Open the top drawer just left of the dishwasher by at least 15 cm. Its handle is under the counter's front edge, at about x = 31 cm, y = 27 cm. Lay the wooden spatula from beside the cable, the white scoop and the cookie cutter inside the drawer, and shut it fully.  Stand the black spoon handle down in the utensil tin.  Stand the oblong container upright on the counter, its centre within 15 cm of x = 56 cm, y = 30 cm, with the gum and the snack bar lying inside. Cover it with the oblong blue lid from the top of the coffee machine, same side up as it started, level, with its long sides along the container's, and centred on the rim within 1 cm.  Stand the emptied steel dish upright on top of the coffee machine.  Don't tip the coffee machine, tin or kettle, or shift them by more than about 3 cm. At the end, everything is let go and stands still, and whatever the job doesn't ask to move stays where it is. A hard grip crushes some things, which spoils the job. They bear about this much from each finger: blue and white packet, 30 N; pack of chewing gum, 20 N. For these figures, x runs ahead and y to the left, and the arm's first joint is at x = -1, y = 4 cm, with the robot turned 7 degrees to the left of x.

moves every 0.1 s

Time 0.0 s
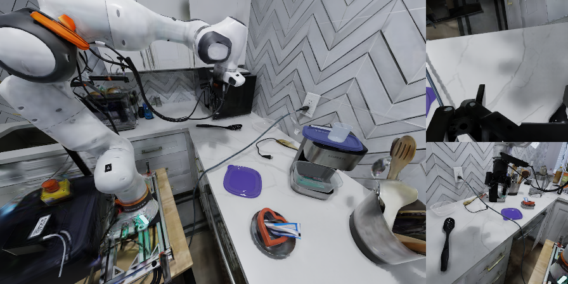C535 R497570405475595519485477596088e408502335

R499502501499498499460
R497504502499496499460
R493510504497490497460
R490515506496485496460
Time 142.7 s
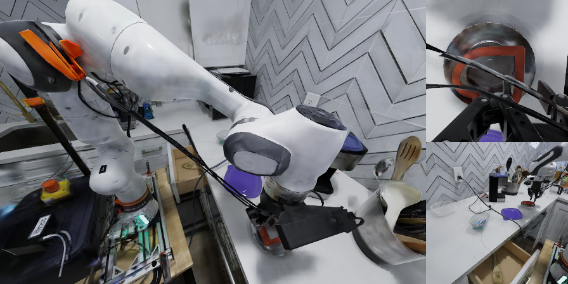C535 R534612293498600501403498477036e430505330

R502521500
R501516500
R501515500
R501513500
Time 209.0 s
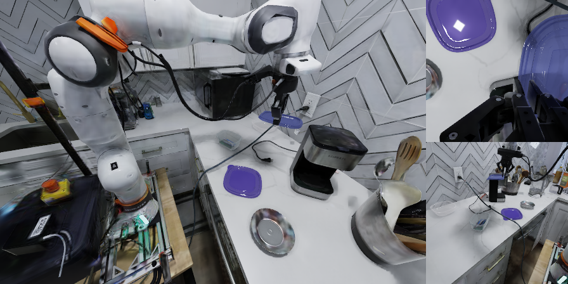C535 R556562361508600504559492581012e432505340

R464501530500503495490
R472500523501502495490
R473503525501502495490
R473506527501502494490
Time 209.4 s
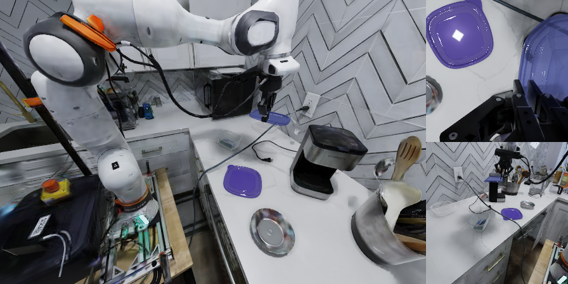C535 R548563369509600504560492579012e425504337

R472509531500503494490
R473514536500503494490
R475517538500503494490
R477520538500503494490
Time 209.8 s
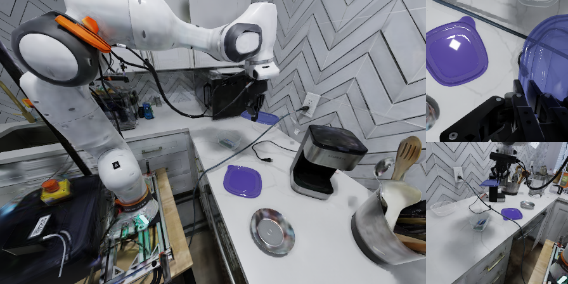C535 R542567378509599504562491578012e421503336

R479521538501503495490
R480522538501503495490
R482522538501502494490
R487514526501502494490
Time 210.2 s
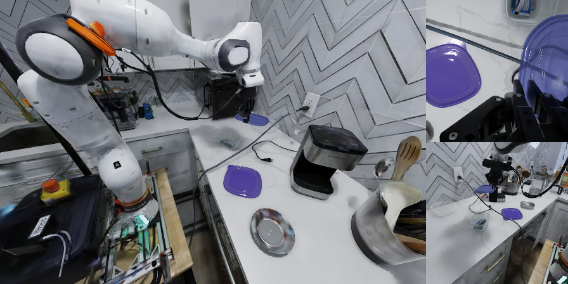C535 R536576391510599504564491576012e420503337

R487514526501502494490
R486514529501502494490
R484518535501502494490
R487513528500502495490
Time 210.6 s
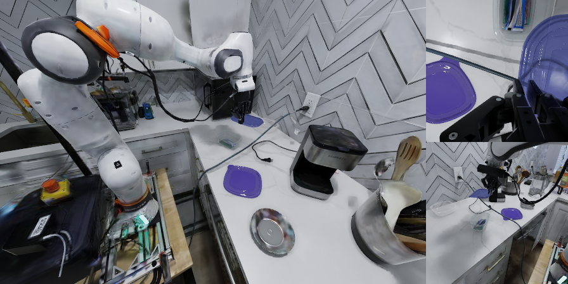C535 R532581400511599504566490575012e420503338

R488515529500502495490
R489517531500502495490
R489520535501502494490
R487525537500502494490
